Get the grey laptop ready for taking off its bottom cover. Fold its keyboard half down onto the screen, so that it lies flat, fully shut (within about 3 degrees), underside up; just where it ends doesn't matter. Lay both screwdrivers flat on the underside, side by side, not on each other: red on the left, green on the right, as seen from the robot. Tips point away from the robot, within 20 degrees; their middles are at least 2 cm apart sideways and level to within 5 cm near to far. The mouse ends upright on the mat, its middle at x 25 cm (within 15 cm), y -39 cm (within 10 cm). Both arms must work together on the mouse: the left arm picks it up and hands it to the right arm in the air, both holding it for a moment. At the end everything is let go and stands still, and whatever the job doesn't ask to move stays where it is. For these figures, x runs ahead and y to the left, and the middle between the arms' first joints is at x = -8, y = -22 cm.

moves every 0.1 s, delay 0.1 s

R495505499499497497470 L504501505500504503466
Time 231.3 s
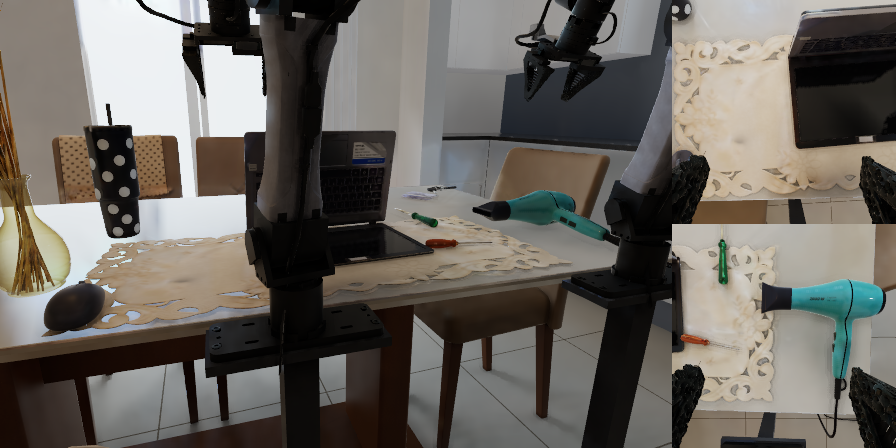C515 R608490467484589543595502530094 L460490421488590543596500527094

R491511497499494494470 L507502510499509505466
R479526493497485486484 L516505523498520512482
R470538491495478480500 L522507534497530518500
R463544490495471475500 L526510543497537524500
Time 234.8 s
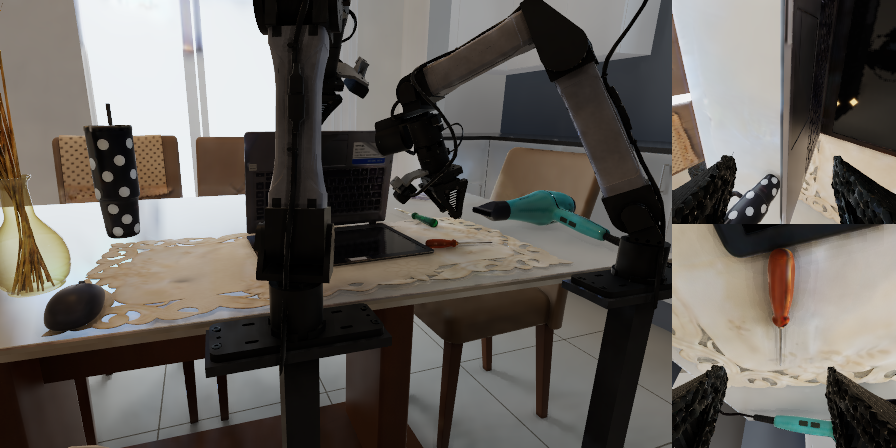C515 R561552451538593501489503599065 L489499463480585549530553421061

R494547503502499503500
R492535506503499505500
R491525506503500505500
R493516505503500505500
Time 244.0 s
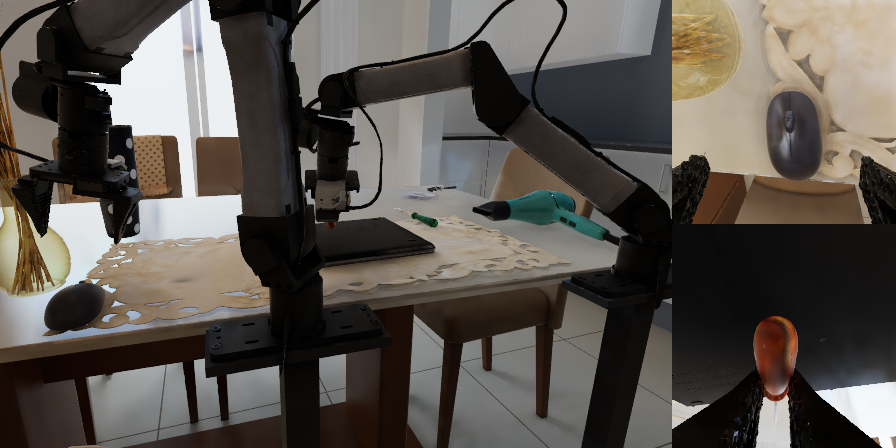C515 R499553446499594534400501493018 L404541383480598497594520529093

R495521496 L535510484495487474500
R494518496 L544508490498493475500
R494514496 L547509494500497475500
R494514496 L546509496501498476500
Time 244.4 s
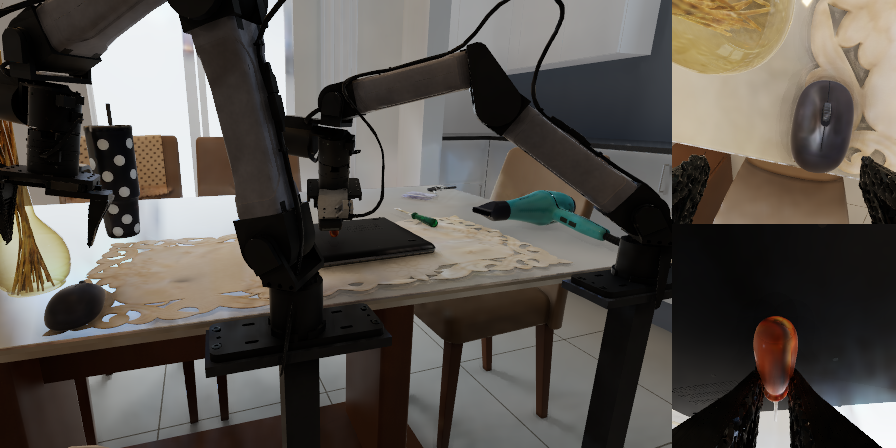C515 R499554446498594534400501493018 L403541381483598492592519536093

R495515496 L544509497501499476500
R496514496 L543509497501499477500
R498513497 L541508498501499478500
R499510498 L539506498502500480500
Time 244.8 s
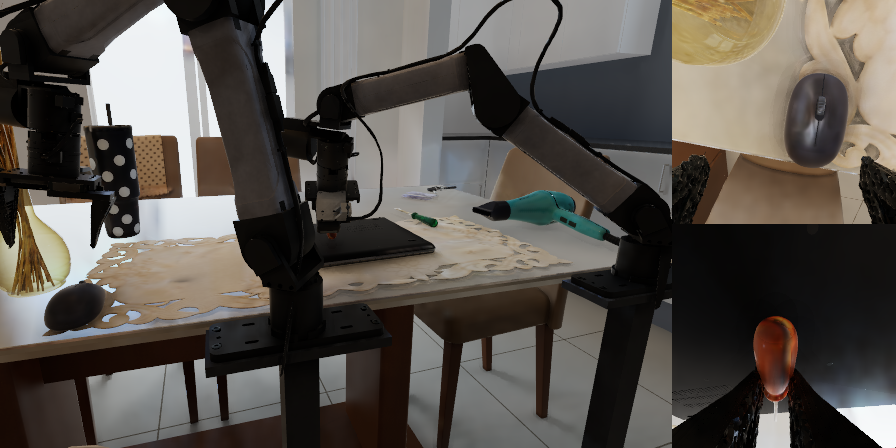C515 R498556446498594534400501492018 L405542380488599491592515537093

R500505499 L535503500502500483500
R500501500 L530501500502500486500
L525501499501500488500
L520500498500500491500
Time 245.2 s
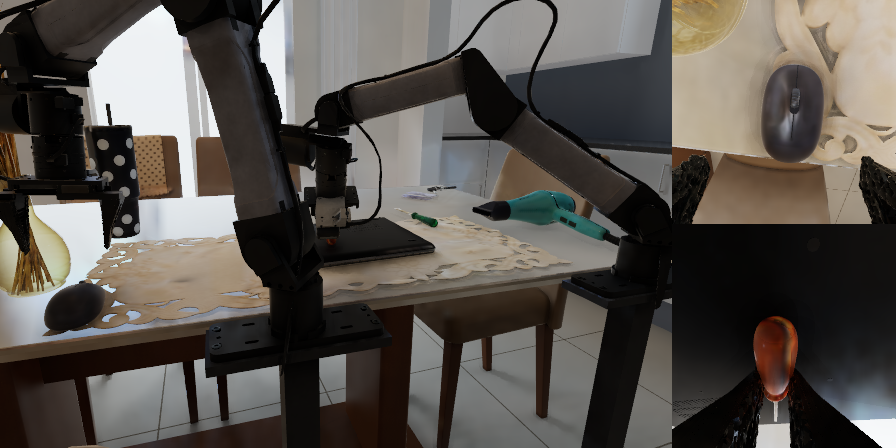C515 R497558445498594533400501492018 L411543380498600494593504537093

L515500497499500493500
L510500497498501496500
L506500497
L502500498
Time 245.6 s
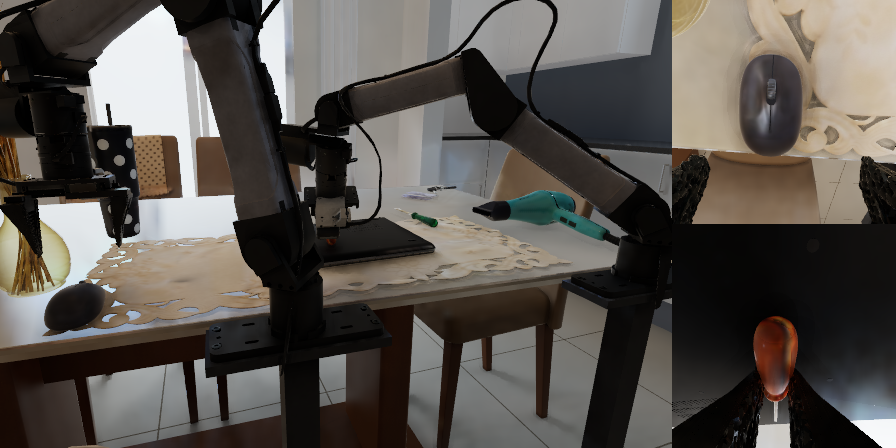C515 R497558445498594533400501492018 L414543380503600493593500537093

hold
hold
hold
R500499501500500500540
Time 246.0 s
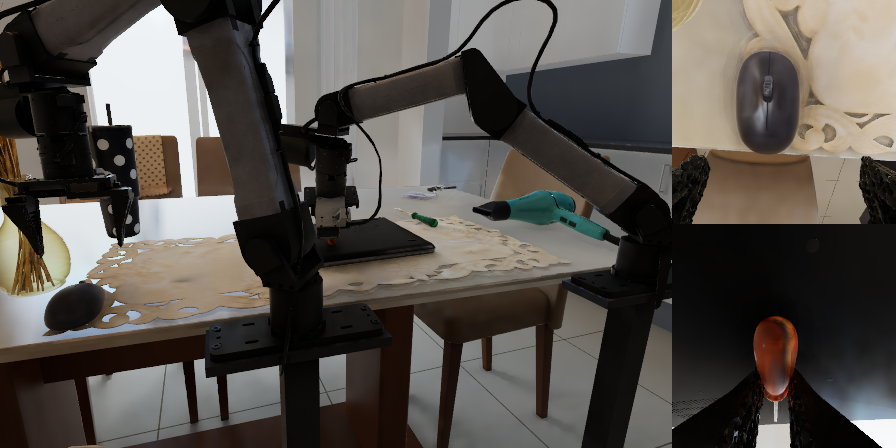C515 R497558445498594533400501492018 L414543380503600493593500537093

R500499500500500500540
R500499500500500500538
R500499500500500500509
hold
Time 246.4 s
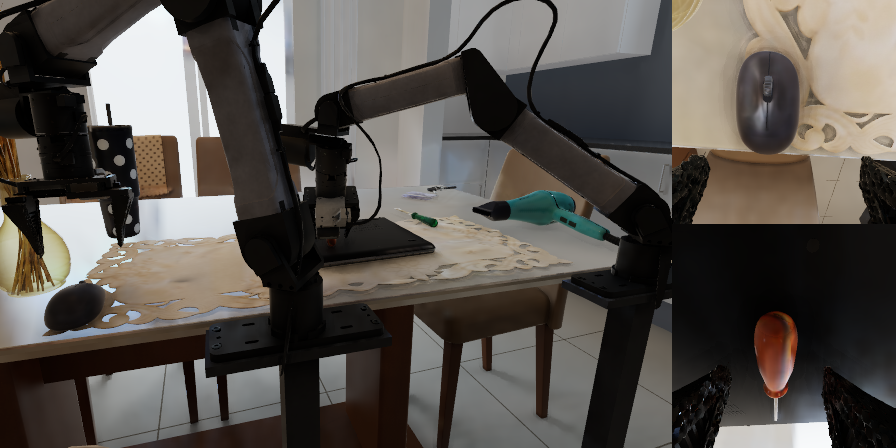C515 R497558445498594533400501492064 L414543380503600493593500537093

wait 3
R500494500
R500489500
R500475500501500502500
R502463500501499503500
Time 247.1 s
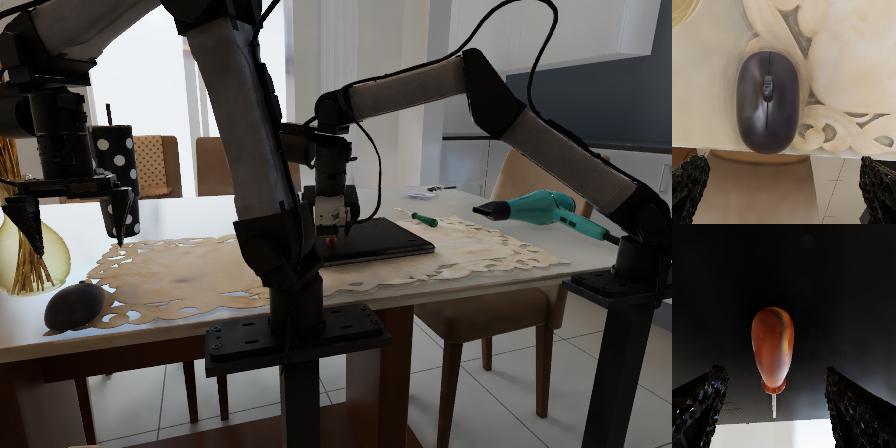C515 R496556445497594534400500492064 L414543380503600493593500537093

R507457502501502504500
R509448504501506506500
R514445511500515511500
R519444517500523515500
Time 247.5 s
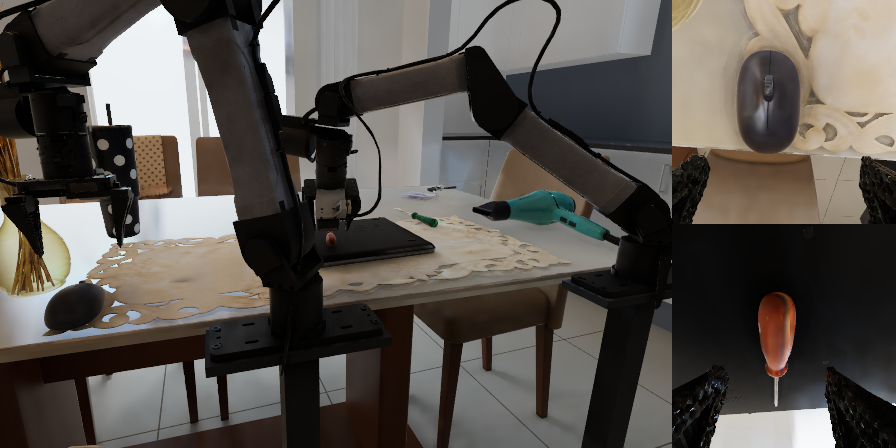C515 R497551445497594534400499493064 L414543380503600493593500537093

R528455525498534518500
R536471531496542518500
R535484534495547520500
R531488534496549522500
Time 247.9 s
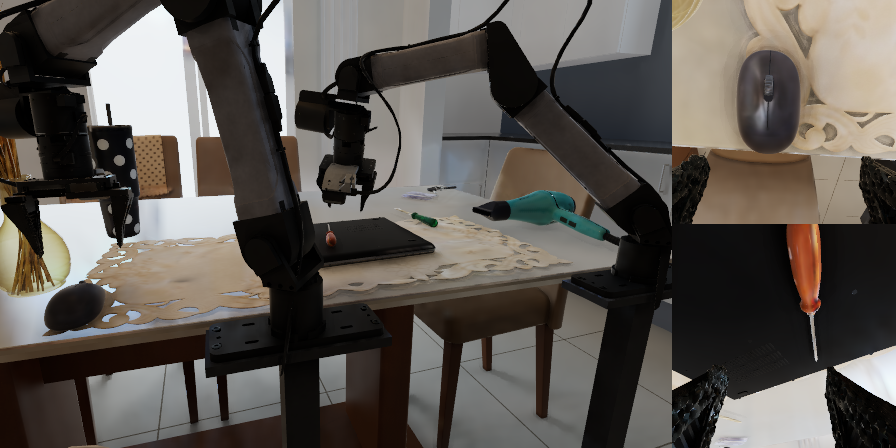C515 R509544453499595532405490528064 L414543380503600493593500537093

R527487533497550524500
R524482533498551526500
R523480534499552527500
R524481534499552526500
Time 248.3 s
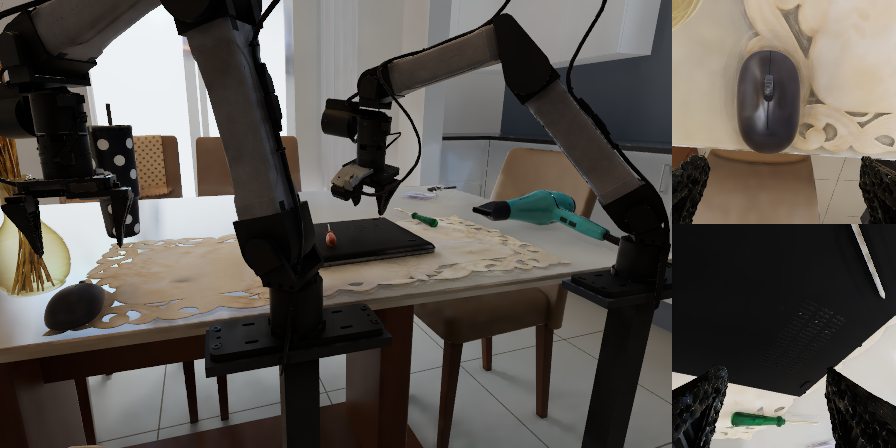C515 R520547463500596528431480569064 L414543380503600493593500537093

R525483534498552525500
R525484534498552524500
R525484534498553524500
R526484534499553523500
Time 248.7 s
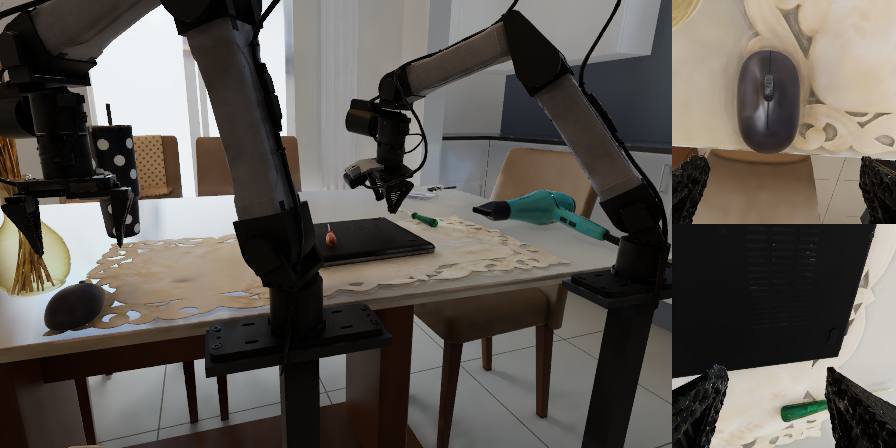C515 R531548474499597525477475594064 L414543380503600493593500537093

R526484533499553522500
R527483534499552522500
R527484534499552521500
R528484534499553521500
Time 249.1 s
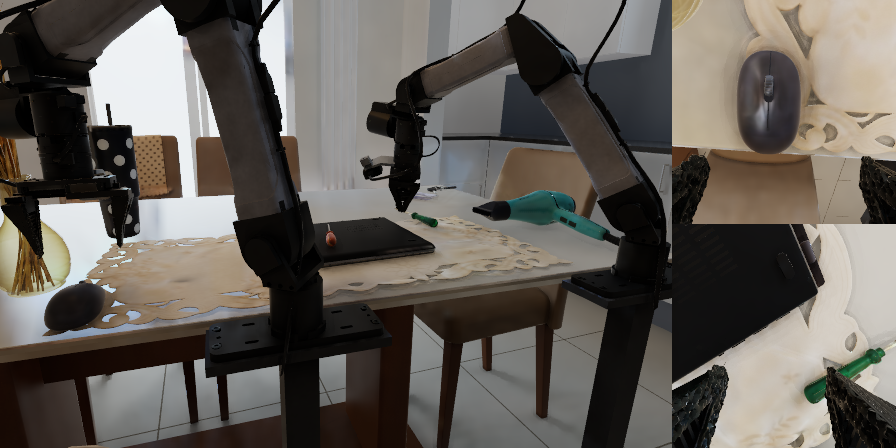C515 R543549485498598522535480592064 L414543380503600493593500537093

R528484534500553520500
R527485533500553520500
R526486533500551518500
R525487533500549517500
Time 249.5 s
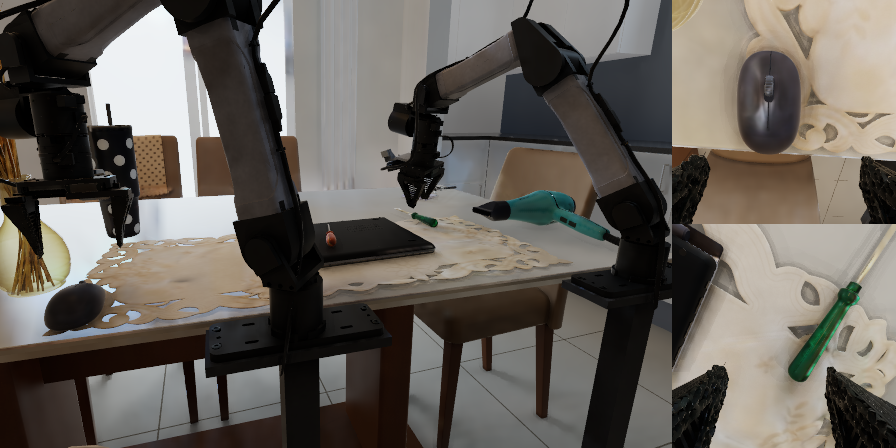C515 R553549493497598520573488567064 L414543380503600493593500537093

R517487528501540515500
R510487523501531512500
R502490515502520509500
R498492510502512506500
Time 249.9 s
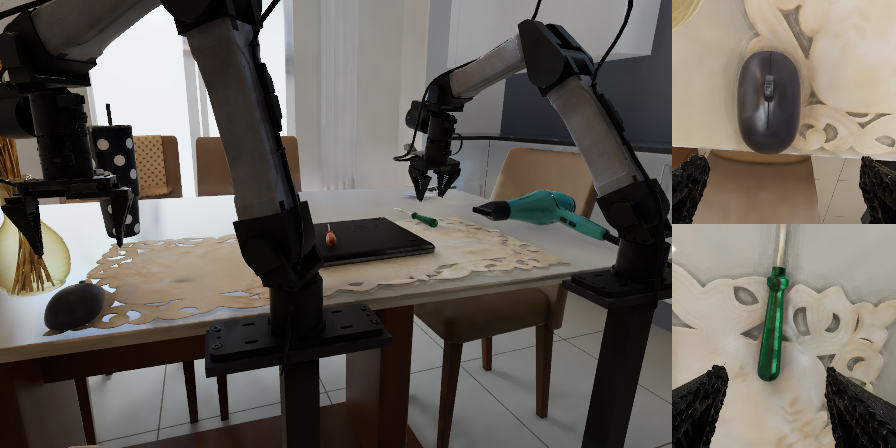C515 R559547500495598521592497539064 L414543380503600493593500537093

R497495507501507504500
R497495507502505503500
R497495507502504503500
R498496506502503502500
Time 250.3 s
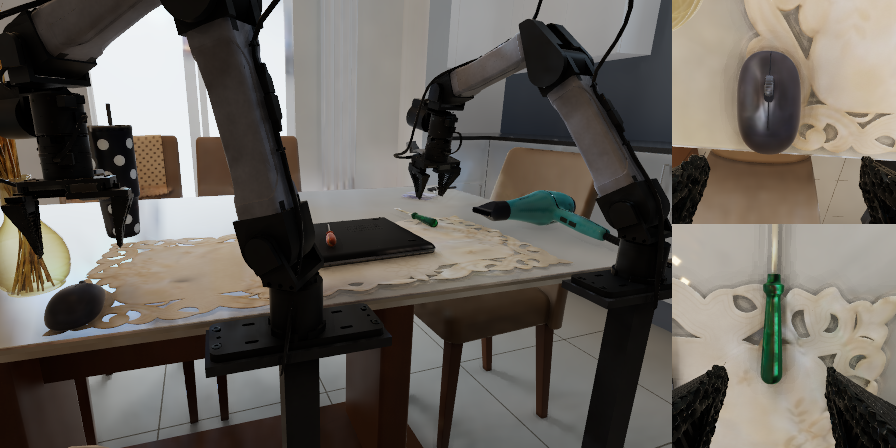C515 R559547500494598521593498536064 L414543380503600493593500537093

R498496506502502502500
R498497505
R498498504
R499499503
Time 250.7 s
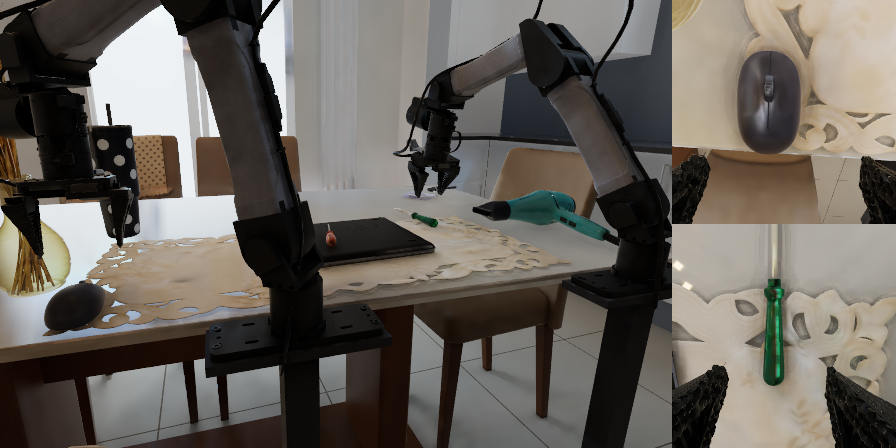C515 R558546501493597522594499534064 L414543380503600493593500537093

R499499503
R499500502
hold
hold
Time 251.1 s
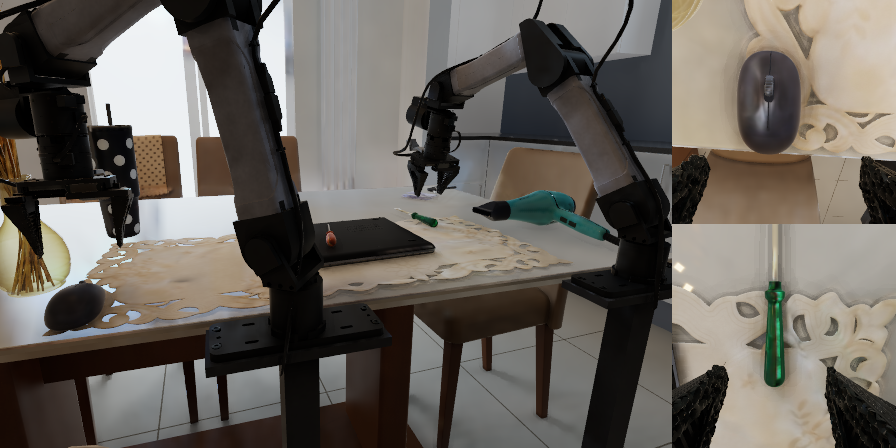C515 R558546501493597522594499534064 L414543380503600493593500537093

hold
hold
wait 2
L500500498505500501500
L500501496509500502500
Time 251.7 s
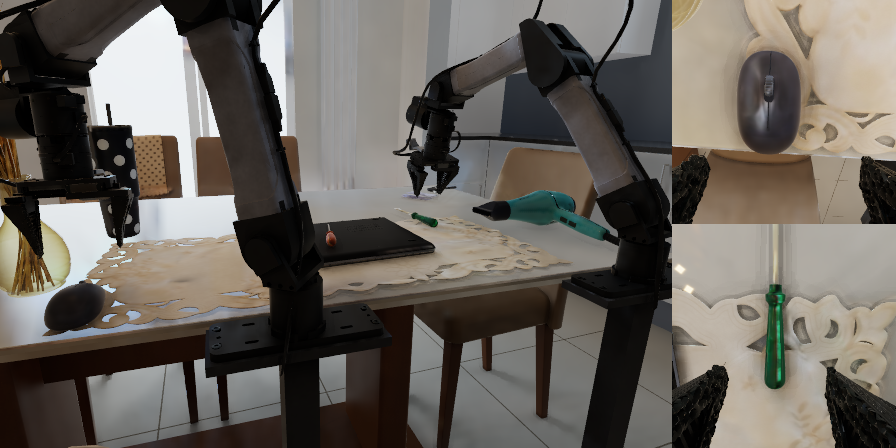C515 R558546501492597523594499534064 L414544379503600493593499537093

L500500490520501507500
L498496488532502512500
L496493488541504517500
L491491492547506520500
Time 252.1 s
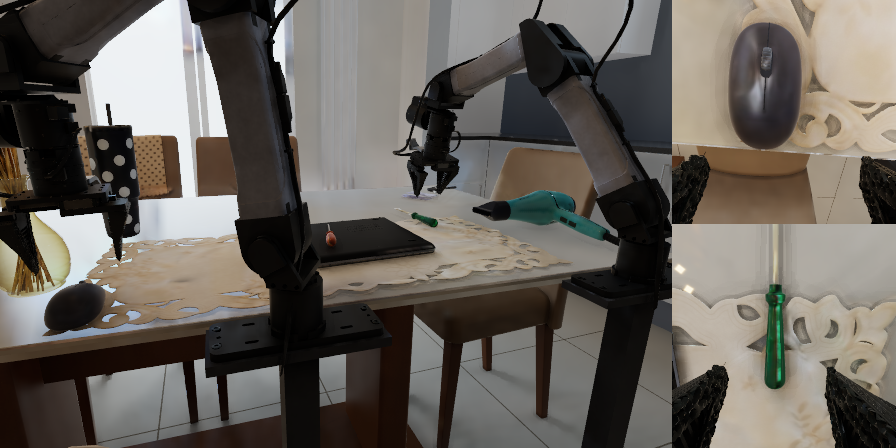C515 R558546501492597523594499534064 L418546370498599513591497541093

L488493499548508522500
L486495504547510523500
R500506500 L486500512540510522500
R499512500 L485507517533509520500
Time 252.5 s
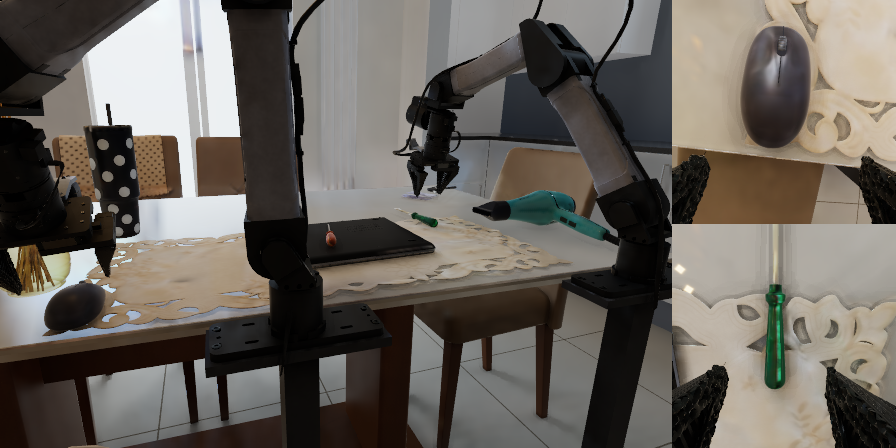C515 R558546501492597523594499534064 L417548364482585549592496540093

R498527501 L486520523524508514500
R498541501 L486529525517506510500
R499548500 L485527523512503509500
R499546500 L484524521508502508500
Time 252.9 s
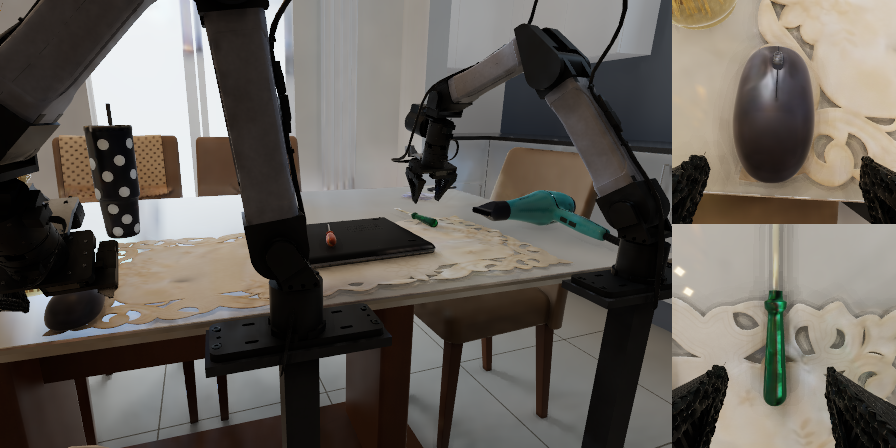C515 R558557502493597522594499534064 L416559369480575563594498533093

R499531501 L485514517507501506500
R499519501 L487507513507500504500
R499509501 L491501510507499503500
R501507498 L495499509507499501500
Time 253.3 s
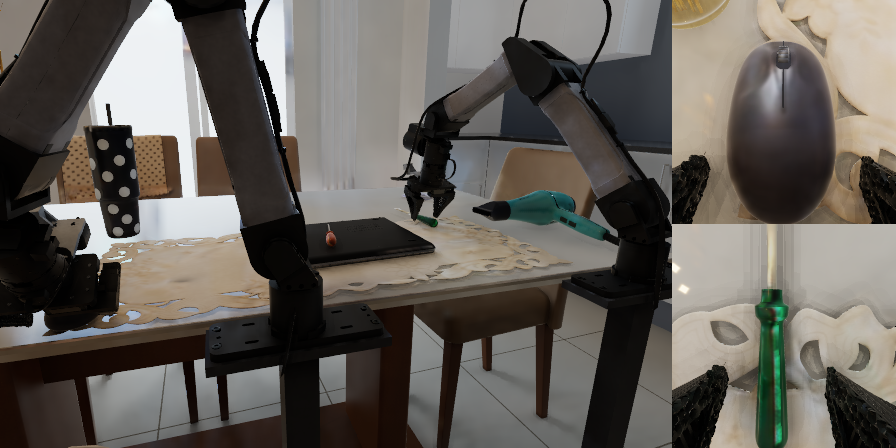C515 R557562503492597524594499534064 L413563371476574563595503532093

R502507496 L498499510507500500500
R503507494 L498498510507500499500
R503507494 L499498510507500499500
R503507494 L499498510507500499500
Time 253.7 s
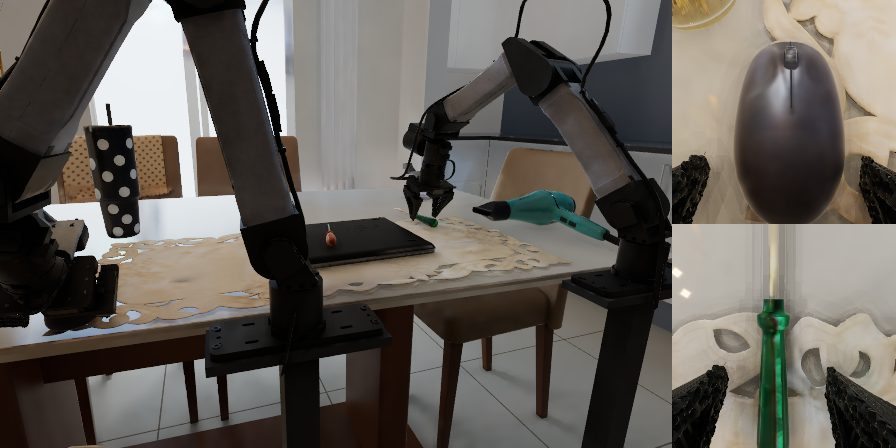C515 R557563504492597524594499534064 L413563371476573564594503533093

R503505495 L500498508507500499500
R502503497 L500498506505500499500
R501501498 L500498503
L499499501
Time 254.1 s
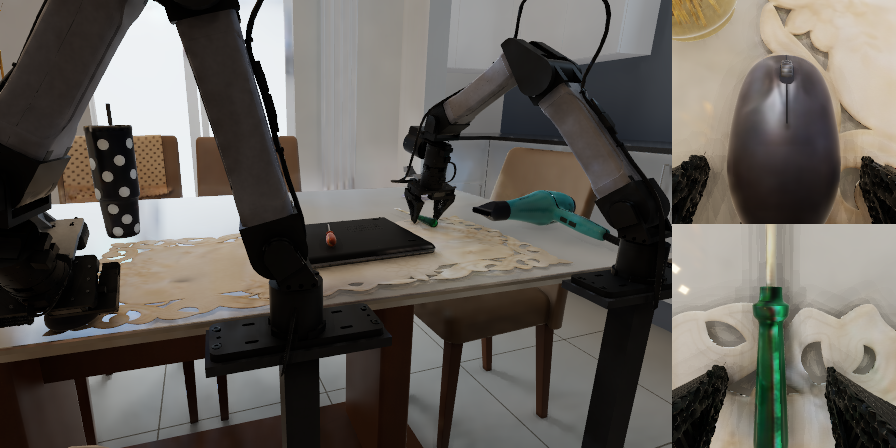C515 R557564502493597523594499534064 L413562373476570567594500533093

hold
hold
hold
hold
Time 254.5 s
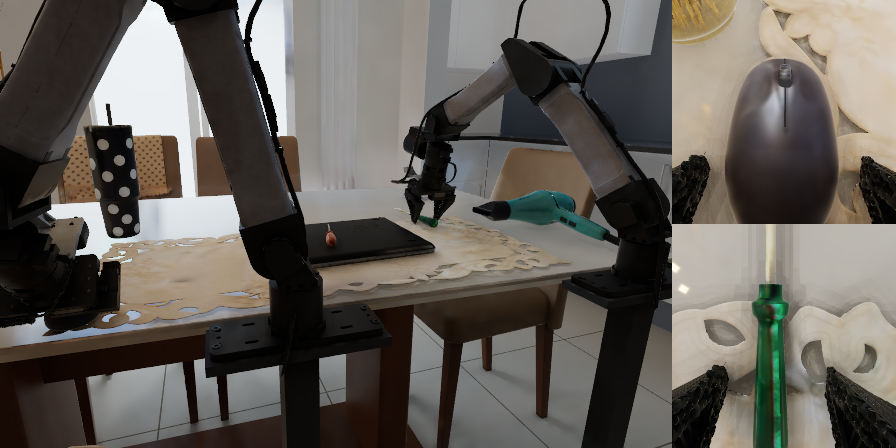C515 R557564502493597523594499534064 L413562373477570568594500533093

hold
R500499500500500500460 L499499499499500500460
R500499500500500500460 L499499499499500500460
R500499500500500500460 L499499499499500501460
R500499500500500500475 L499499499499500500460
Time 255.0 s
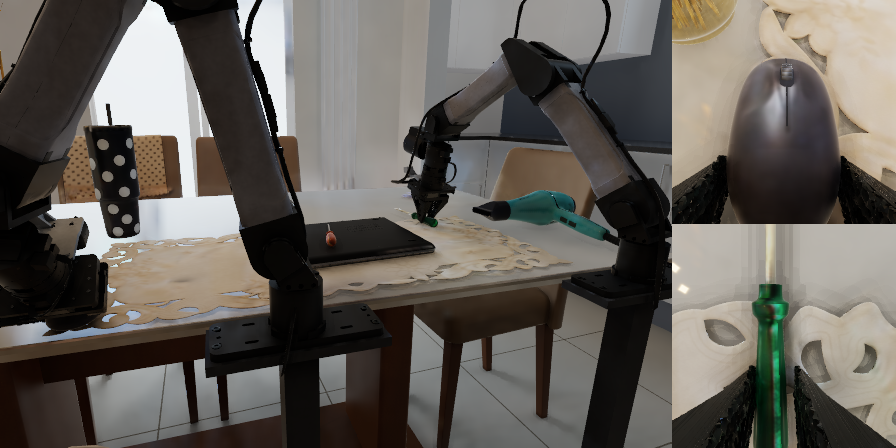C515 R557564502493597523594499534019 L413562373477570568594500533065

R500499500500500500483 L499500499499500500460
R500499500500500500483 L499500499499500500460
R500499500500500500483
hold
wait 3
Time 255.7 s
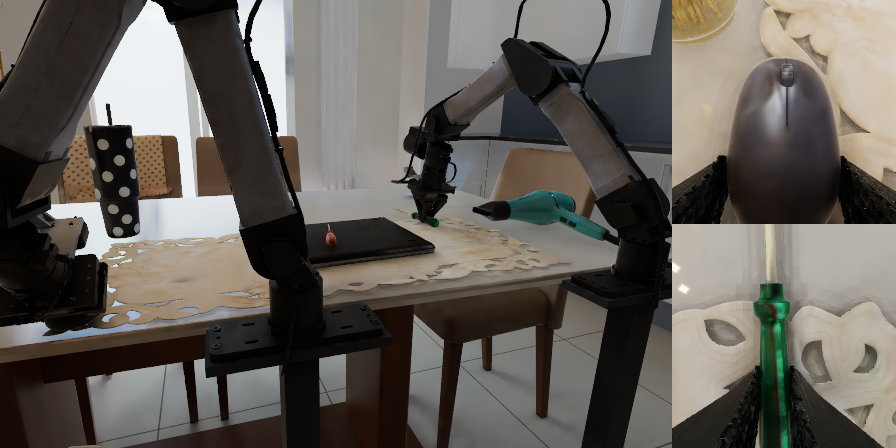C515 R557564502493597523594499534019 L412562373476570567594500533065

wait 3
R499493499
R498487497
R494471492
R490455488501501500490
R481445477501502501490
R474438470503503501490
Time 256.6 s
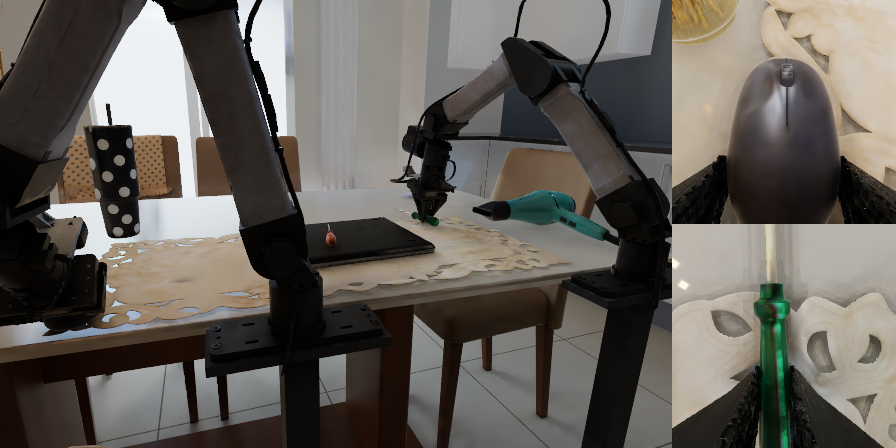C515 R554559498493598519594500534019 L412562373476570567594500533065

R466443459504505502490
R463453452504508501490
R461467445503510500490
R462479439503512499490
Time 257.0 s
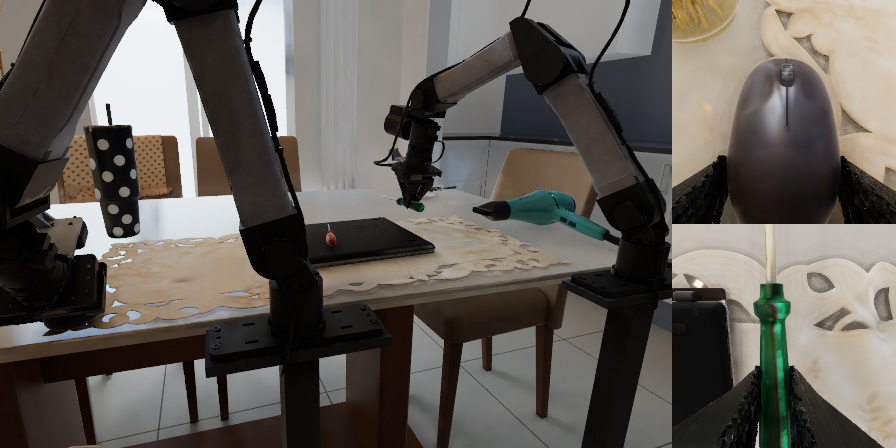C515 R538550481491597521595502532018 L412562373476570567594500533065

R464485437503513498490
R466487437503514498490
R467487440504515498490
R467488444504515498490
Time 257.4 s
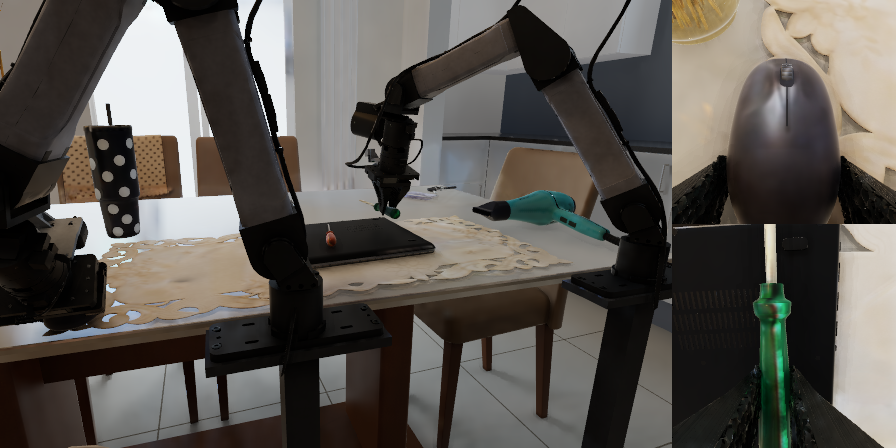C515 R525550461493598520596501527018 L412562373476570567594500533065

R473496458504514498490
R478508470504513498490
R495525487503511496490
R503532499504509495490
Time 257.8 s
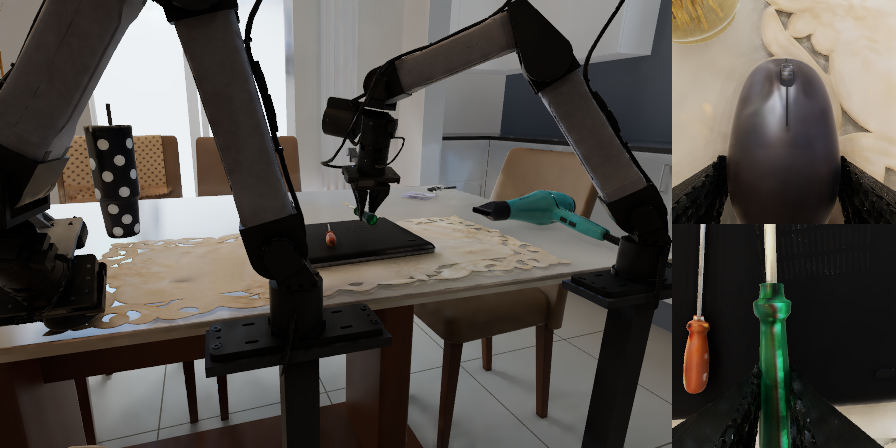C515 R515551445493598521598503520018 L412562373476570567594500533065

R506525507505506496490
R504519508505504497490
R502511509505503498490
R502507509505502499490
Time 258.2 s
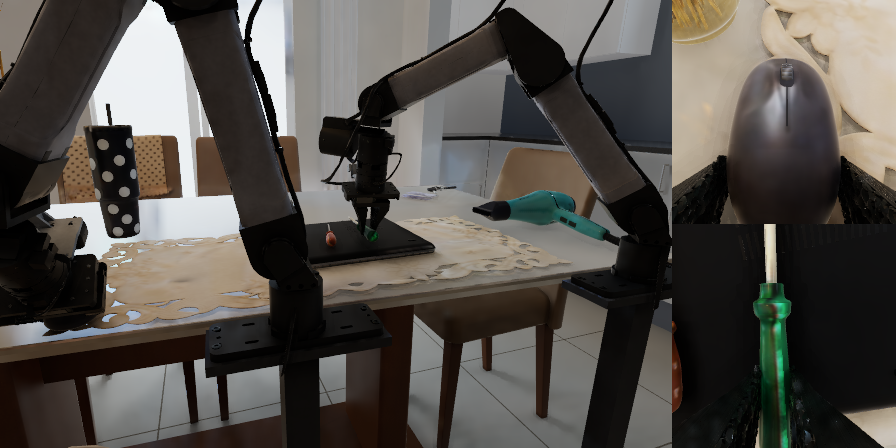C515 R516556445496598521599501516018 L412562373476570567594500533065

R503505509505502498490
R504505508505502497490
R504504508505502498490
R504504508504501498490
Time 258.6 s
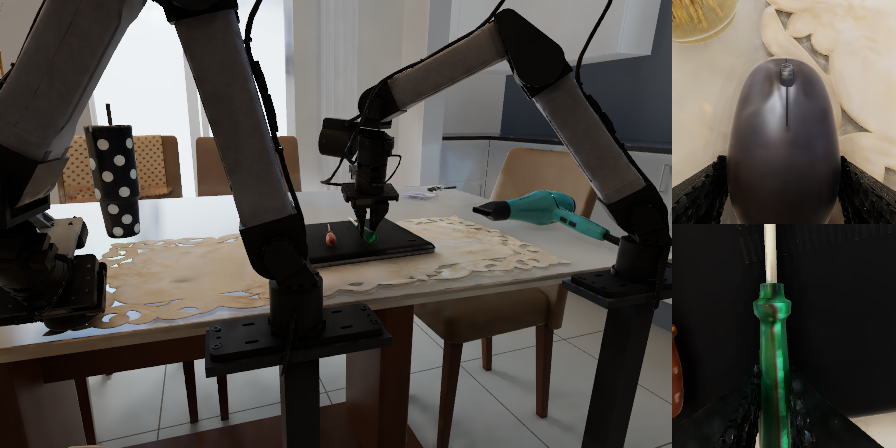C515 R516557446496597522599500515018 L412562373476570567594500533065

R503504507504501498490
R503503504502501498490
R502503502
R501501501
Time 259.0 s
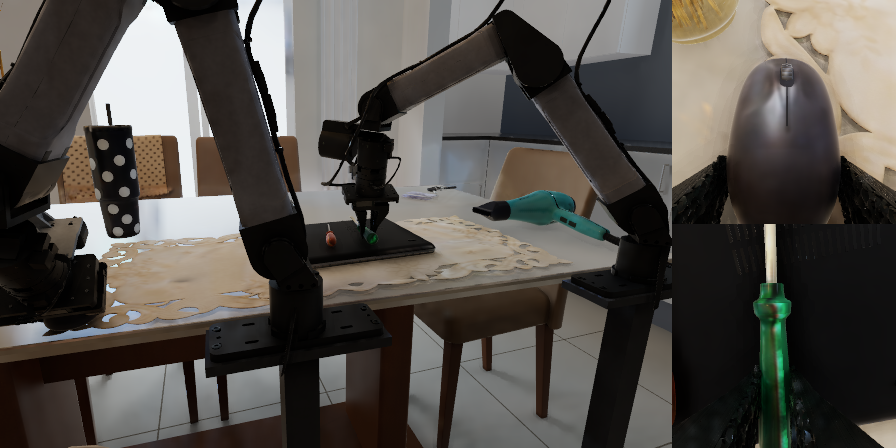C515 R517558447498597525599498514018 L412562373476570567594500533065

hold
hold
hold
R500499500500500500540 L503494502
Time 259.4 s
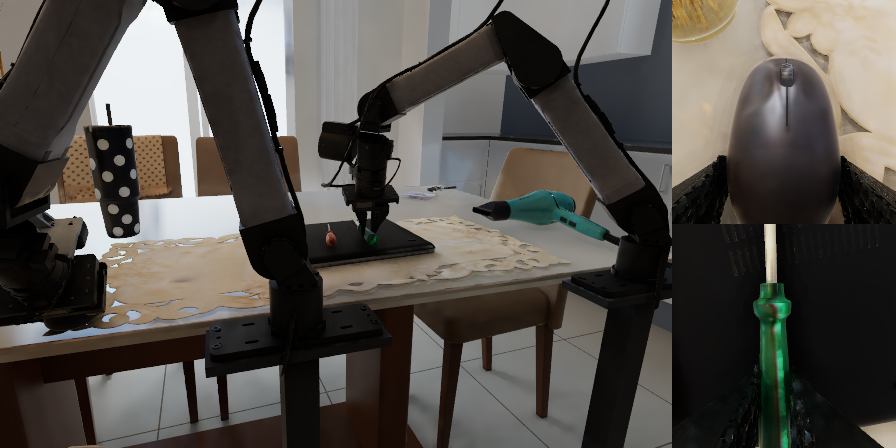C515 R517558447498597525599498514018 L412562373476570567594500533065

R500499500500500500540 L506489503500501500490
R499499500500500500537 L513474507499503500490
R499499500500500500508 L519460511499504501490
R499494500 L526449515499506502490
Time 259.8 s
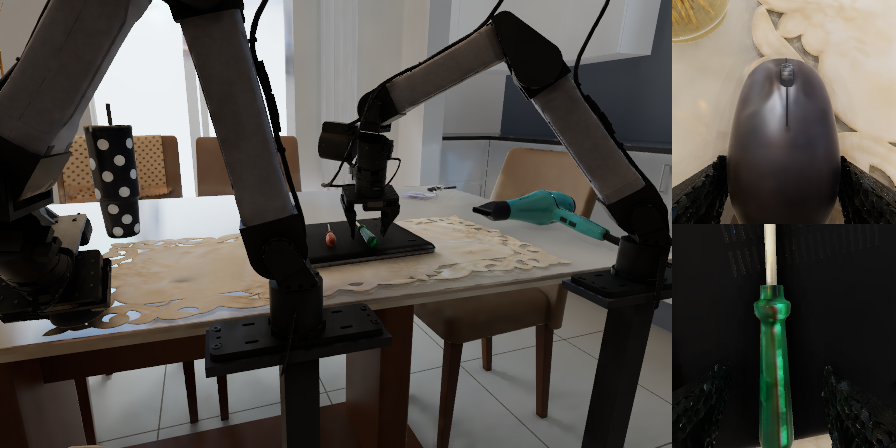C515 R517558447498597525599498514064 L415558374479572566595499531065

R499488500 L532448518500507502490
R499473500 L544459522500509500490
R499458500 L551468526500510498490
R509449501498504501500 L563481531499512498490
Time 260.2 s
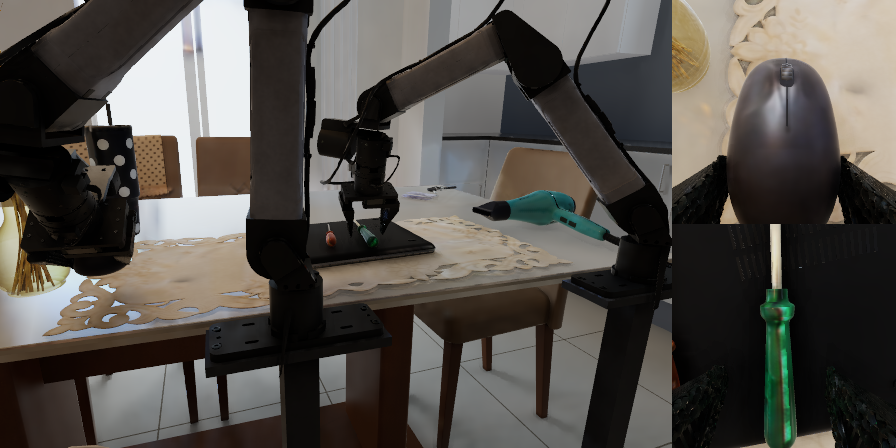C515 R514552448496597526599500514064 L427542382483573566598504521065

R521447500495507501500 L573492534499514496490
R542450501490516502530 L578499535499514495490
R555446503486524506530 L576501534499513495490
R568447504481534509516 L574502534500512496490
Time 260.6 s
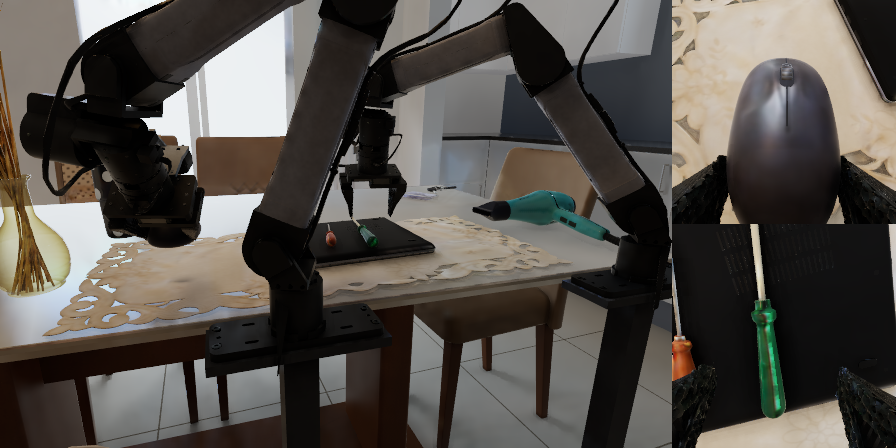C515 R524541453498598521600503497093 L451540395497575567600503501065

R580455500477540509500 L572502534500510496490
R582466495474542506500 L569503533501509496490
R579473491472541505500 L565503533501507495490
R560478486476532504500 L560502535501505496490
